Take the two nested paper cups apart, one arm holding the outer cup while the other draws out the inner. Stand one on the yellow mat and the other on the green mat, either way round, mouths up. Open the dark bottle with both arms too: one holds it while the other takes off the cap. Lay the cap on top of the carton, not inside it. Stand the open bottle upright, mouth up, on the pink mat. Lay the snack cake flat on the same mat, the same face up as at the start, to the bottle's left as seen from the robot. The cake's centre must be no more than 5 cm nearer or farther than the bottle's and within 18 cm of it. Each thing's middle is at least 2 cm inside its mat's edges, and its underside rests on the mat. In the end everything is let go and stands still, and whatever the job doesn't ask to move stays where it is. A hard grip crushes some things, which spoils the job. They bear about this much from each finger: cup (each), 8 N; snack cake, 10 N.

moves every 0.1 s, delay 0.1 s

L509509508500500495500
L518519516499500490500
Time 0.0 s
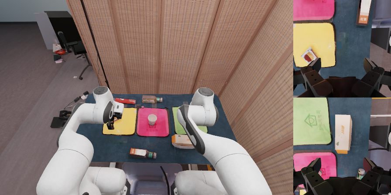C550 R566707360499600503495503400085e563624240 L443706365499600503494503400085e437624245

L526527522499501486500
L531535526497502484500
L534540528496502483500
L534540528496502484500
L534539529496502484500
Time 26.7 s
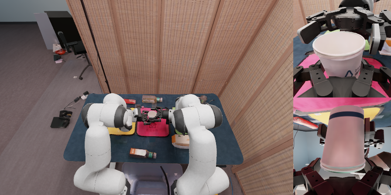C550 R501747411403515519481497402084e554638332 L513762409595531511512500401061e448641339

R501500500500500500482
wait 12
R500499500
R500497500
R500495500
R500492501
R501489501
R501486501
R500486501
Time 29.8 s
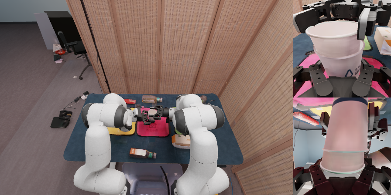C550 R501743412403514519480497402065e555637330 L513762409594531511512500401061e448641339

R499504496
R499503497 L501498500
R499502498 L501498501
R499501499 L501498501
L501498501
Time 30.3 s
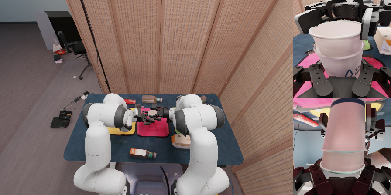C550 R502743411403515519480497402065e555636329 L513762408594531511512500401061e448641340

L501498501
L500498501
L500498501
R499494501 L500498501
R499488501 L500498501
R500476503 L500498501
R501466504 L500498501
R502458505
R503454505
R504456503
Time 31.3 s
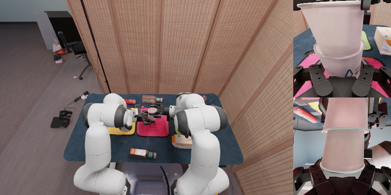C550 R501735412403515518481496402065e556633326 L513762409594531511512500401061e448641340

R505461502
R505473500
R504484500
R503494499
R503500499
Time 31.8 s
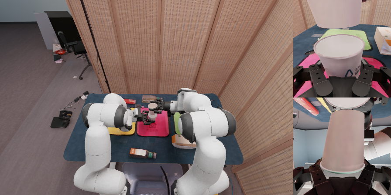C550 R502722413403515518481497402065e558627318 L513762409594531511512500401061e448641340

R503501500
R503501501
R502500501
R502500501
hold
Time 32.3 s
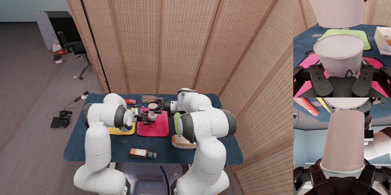C550 R502722413403515519481497402065e558627318 L513762409594531511512500401061e448641340

hold
hold
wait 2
R514500501 L489500497
R529500502 L479500494
R543500504 L469500491
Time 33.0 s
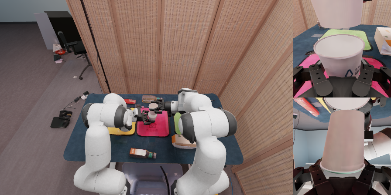C550 R504723413403516519481497402065e558627318 L512762409594531511512500401061e448641339

R538499504 L471500491
R539503505 L470499490
R538509505 L470500488
R541514506 L468500487501500500500
R533514507 L474500489
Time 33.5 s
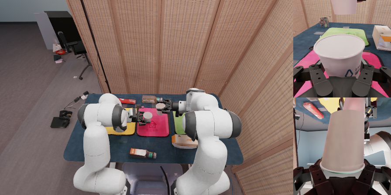C550 R519723413403516520479497402065e562627318 L502762407594531511512499401061e444640339

R534519509502498501500 L473500489501499499500
R535523510503498501500 L472500488
R539526510504497501500 L468501487501499499500
R532523510504497501500 L474501489
R535524510504497501500 L473501489502499499500
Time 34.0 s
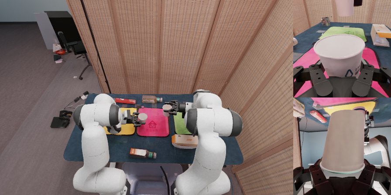C550 R532728413403516520479496402065e566630323 L491763405595530513514500401061e440640339

R536524510504497501500 L472501489
R540525510504497501500 L469501488502499499500
R533521509504497502500 L474501490
R535523509504497502500 L473501490
R537524509504497501500 L472502489501499499500
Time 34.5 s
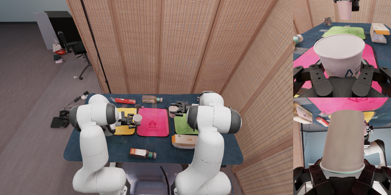C550 R546735414403516520479497402065e570636330 L480763403595528516516501401061e435640339

R541526509504497501500 L469502489
R534522509504497501500 L475502490
R536523508504497502500 L474503491502499499500
R538524508504497502500 L473505490
R542526508504497502500 L470506489502499498500
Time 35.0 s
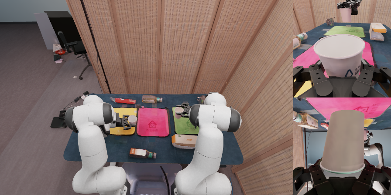C550 R559741415403517520480498402065e576642335 L470763400595527518518501402061e431640338

R534523507504497502500 L476506491
R534527507504497502500 L478513492
R533529507504497502500 L481520493
R532530507504496501500 L483524493
R525525506504496502500 L488523495
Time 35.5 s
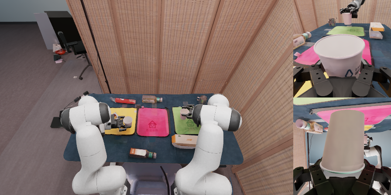C550 R571748416403517520480499402065e582650340 L461764398594526520520502402061e427640338

R517526505504497502500 L492524498
R509526504504497502500 L495525501
R504526503504497502500 L497525502
R502523503504497503500 L498525502
R502520504504498503500 L498523502
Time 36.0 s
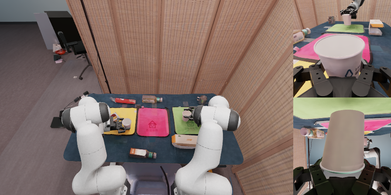C550 R576756416403518519481499402065e585657344 L459769397594526520520502402061e426643341

R503516504504498503500 L499520502
R504514505504498503500 L499519503
R504513505504499503500 L499519503
R503513505504499503500 L499518503
R503513504504499503500 L499518503
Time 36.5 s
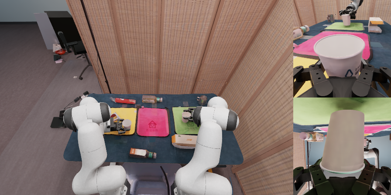C550 R577761416403518518482499402065e586661346 L458772396595526519519502402061e425646343

R502513504504499503500 L500518504
R502510504505499503500 L500516504
R502508505505499503500 L500514504
R503506505504499503500 L500512504
R503505505504499503500 L499511504
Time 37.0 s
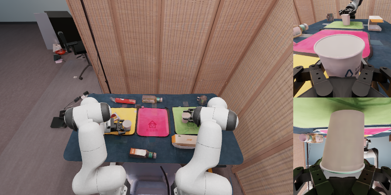C550 R576763416403518518482499402065e587662346 L458775396595527519519502402061e425648345

R503505505504499503500 L499509504
R502505504504499503500 L499507503
R502505503503499503500 L500504502
R502505502502499502500
R501503501
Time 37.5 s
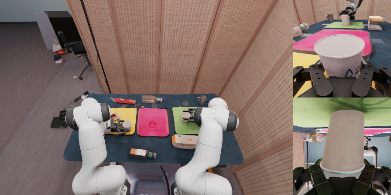C550 R577764417403515518482501402065e588664347 L458777397595524518518502402061e424651347

hold
hold
hold
hold
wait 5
R499501500500501499520 L500500500500499501524
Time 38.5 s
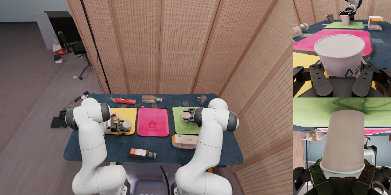C550 R577764417402514517483502401065e589666347 L458777397595524518518502402061e424651347

R500501500500501499520 L500500500500499500524
R500500500500501499518 L500500500500499500523
R498497498500500501506 L501497500500499499511
R498495497 L502497500
R498495497 L502497499
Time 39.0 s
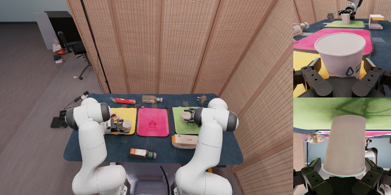C550 R578765418403516518483502402085e589666347 L458778397595525519519503402085e424651347

R498495497 L502498499
R499495498 L501498498
R499495498 L500498499
R500495499 L500497499
R500496500 L500497500
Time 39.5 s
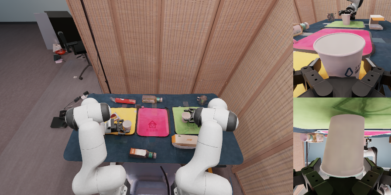C550 R577765417403515517483502401085e589665347 L458778397595525519519502402085e424651347

R501482500 L487495497
R501468500 L475492494
R501462500 L468491492
R494454499498502498500 L467472491
R486450498495503496500 L471455489
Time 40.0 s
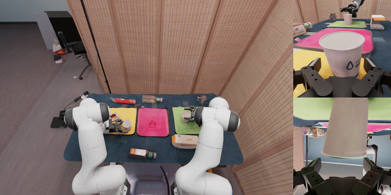C550 R577757418403513518483505402085e588661345 L453777397594525522522503402085e423650346

R474465497493504493495 L480444491499503501500
R465482498492505490495 L488439492498503503500
R459496497491506489500 L494439493496504504500
R469503497492505491500 L497456491496504504500
R468506498492507491500 L493472494494503510500
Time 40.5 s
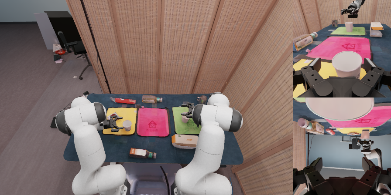C550 R567746418405522520480502402080e580646338 L447759398594525523522506403085e422640336

R467507502492509491500 L489487497493503516500
R468506504492510491500 L488494499492503517500
R462504505492511491492 L488496502492504519500
R457503506492512490492 L486498504492503521500
R461501506492511491493 L486500504492503520500
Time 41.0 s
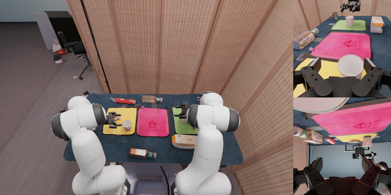C550 R553750417409535524474497404076e571639332 L444753400589540521520506402085e426631327

R459501505492511491500 L484500505492503520500
R459501505492511491500 L482500505492502521500
R464502505493511492500 L482500506492502519500
R462502505493511491493 L481499508493502520500
R461503506492512491493 L480499510493502521500
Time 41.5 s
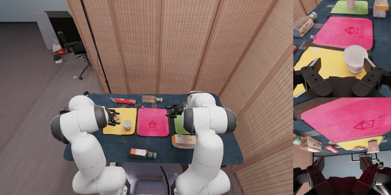C550 R537752418417549528465494406072e562632325 L440753404578560517518504402085e430627322

R464502506493511492493 L481500510493501520500
R461502506493511492500 L480499512493501521500
R460503506493512491500 L479499512493501521500
R464502507493512492500 L480498512494501520500
R461502506493512491493 L479498513494501520500
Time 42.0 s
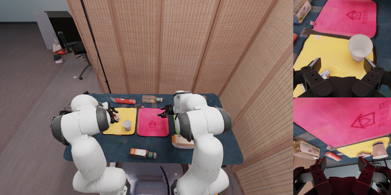C550 R522754418427561531456492411064e555629321 L436754407563577512516503401085e433625319

R459502507493512491493 L478498514494500522500
R463502508494511492493 L479498514494500520500
R460502510494511492500 L479497516495501520500
R458502513494512492500 L477497517495503521500
R462503514494511492500 L476498516496503520500
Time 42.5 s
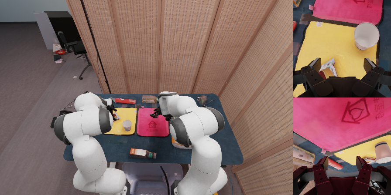C550 R507755417438572531447491416057e548629318 L431754411544589507513501401085e436625319

R459506514493511491493 L475500519497506519494
R457511515493511490493 L474503520497510517494
R460514516494510491493 L474505520497510516494
R457516516494510490500 L473509522498513513493
R455517517493510489500 L474511522498515510493
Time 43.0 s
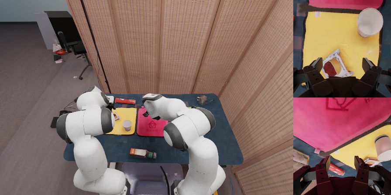C550 R491754417450581531439492422050e540630316 L426752416529596502502502400079e438626320

R459516517494510490500 L476512520498516508494
R457515518495511490493 L475512519497518507494
R456515518496511490493 L474511518497520506494
R461514519496511490493 L474510517497519505494
R457514517497510491500 L474510517497519504493
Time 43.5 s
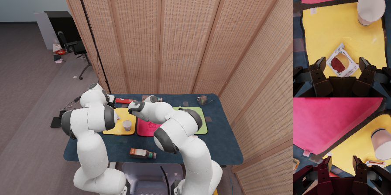C550 R476757417463589526431493428043e529635316 L423754421523597498481503402066e438629326

R454515515496510491500 L474510517497520504493
R458514515496509491500 L476509516497519504493
R456515512497508492495 L476510517498519504493
R454515510497507492495 L476510517498520504493
R457515509498507493495 L476510516498519504494
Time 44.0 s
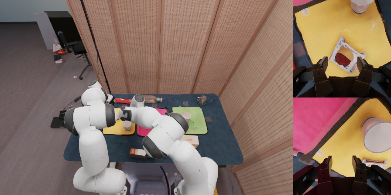C550 R461759417475594523425496434039e517642313 L418756425522597493459503409056e437633331

R456515506499506494500 L476510516497519504493
R454516503500506495500 L475510517497520504493
R458516502500505496500 L476509516497519504493
R457516499500504497500 L475509517497519504493
R459515498501504497500 L475509516498519504494
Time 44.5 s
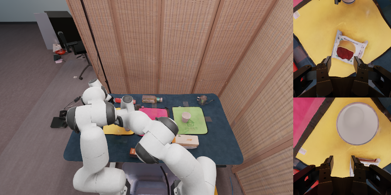C550 R446763413480596520423498437037e508648311 L415758428519598489439503421046e435637336

R462514497501504497500 L476509516498518503494
R471512501502503498500 L479508512497513503500
R475511502502503498500 L480513510497510504500
R478511504502503498500 L482517509497508504500
R479510504501503498500 L483519508498507504500
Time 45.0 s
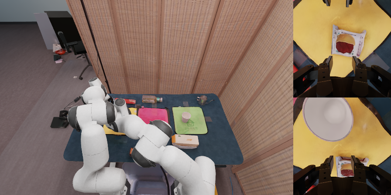C550 R435765409482596520423498437037e504653309 L412760432517598486427503432040e434641340

R480510504501503499500 L483519507498506504500
R481509504501503499500 L482517507498505504500
R483509504502503499500 L482515508499505504500
R484509504502503499500 L482513509499504504500
R484509504501503499500 L482513509499504505500
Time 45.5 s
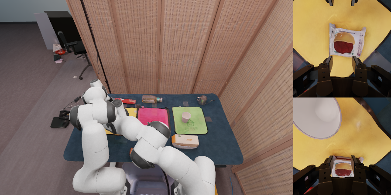C550 R431766407482596520423498437037e502655309 L411764432517597484423503436040e433644343

R484509504501504499500 L483513509499504505500
R486509506501504499500 L483512509499504505500
R488509507502503498500 L484509509500503504500
R490508508502503498500 L484507508500502504500
R492508508501503499500 L483506508500502504500
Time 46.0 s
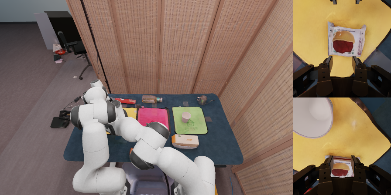C550 R428767406482596520422499437037e501656308 L411767432516597483422503438040e433646344

R492507508501503499500 L484505508500502504500
R493507508501503499500 L484506508500502505500
R493506508501503499500 L487506507500501504500
R494504506 L492505505
R496502504 L496503503
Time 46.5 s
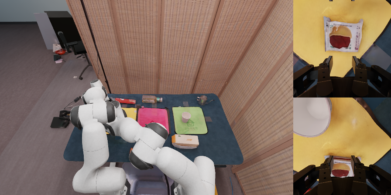C550 R427768407483596521421500439037e500658309 L407768434513598484420501439040e432647345

R498499502
R500497500
R501497499 L501498499
R502497498 L501498498
R502498498 L501498498
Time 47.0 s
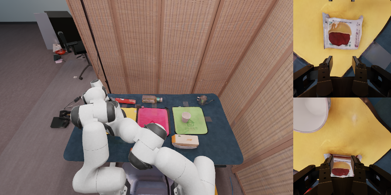C550 R426769409484596522420500439037e499661309 L407769435512598483421500439040e432648346

R502498497 L501498498
R501498497 L501498498
R501498497 L501498498
R501498498 L501498498
R501498498 L501498498
R502511498500501500500 L502511500500502500500
R502523499500502500500 L504524501500503500500
R502530500 L504531502
R500535502 L501536502
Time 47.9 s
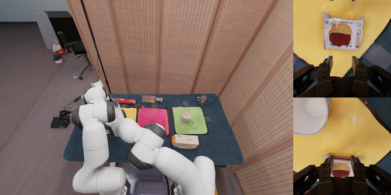C550 R427771408484596521420500440037e498661309 L408770435512598483420499439040e432649346

R498532505 L499532501
R497527507 L497526502
R495520508502501502500 L497517503
R494514508502501503500 L497512504
R492511508502501503500 L497508505
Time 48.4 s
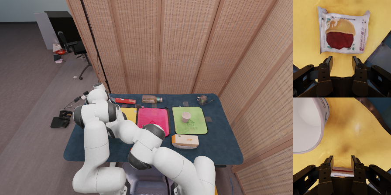C550 R428779406486597521420502441037e497664310 L408779434511598482420498440040e432653349

R492509508501500503500 L497507505
R493509508501500503500 L498507505
R493509508501500503500 L498507505
R491508511502500503500 L500507502
R488508513502500503500 L502506499
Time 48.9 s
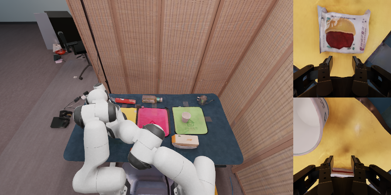C550 R428779407486597521419501441037e497665311 L408780434511598483420498440040e432653349

R487508515 L504505496
R487508515 L506503493
R489507513 L506502492
R491507510 L505501492
R493507507 L504499493
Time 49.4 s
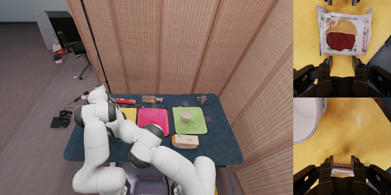C550 R426780410485596523420501441037e497667312 L409781434511598483420499440040e432654350

R494506505 L503498494
R495506503 L503497494
R495506503 L503497494
R495506503 L503497494
R496505503 L504496495
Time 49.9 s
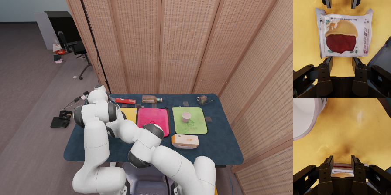C550 R425780411484596523420501441037e496669313 L409782433511598483419499441040e432653350

R496503503 L504495495
R497500503 L504495496
R498494502 L504492497
R499490501 L504491498
R499483501 L503485498
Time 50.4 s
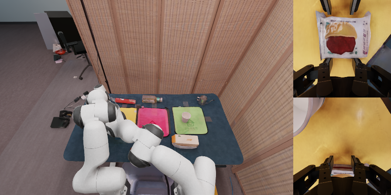C550 R424781411484596522420501441037e496670314 L409780432511598484419499441040e432652348

R499477500 L503481498
R500469499 L504475497
R501463498 L504471495
R502468497 L505477493497500499500
R503475495 L505485492496500499500
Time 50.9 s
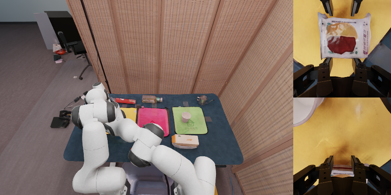C550 R423777413483596522419500441037e497669314 L409774434511598486419501441040e432649346

R503483494 L505494491496500499500
R504488494 L505500491496500500500
R504490494 L505501491496500500500
R504490495 L505501492496500500500
R504489495 L505500493496500500500
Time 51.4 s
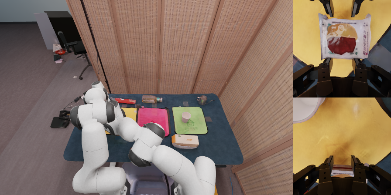C550 R423774412483596521419499441037e498667313 L409771434512598486420502441040e432647345

R503489497 L504500495497500500500
R502490499 L502500497
R500493501
R499496503
R498499504 L499502501
